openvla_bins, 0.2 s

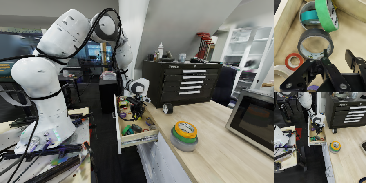R -21 228 802, -25 95 19, -67 -31 68, 35. Camera 457, 3 -93 -36

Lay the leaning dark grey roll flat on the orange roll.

126 136 129 128 128 128 107
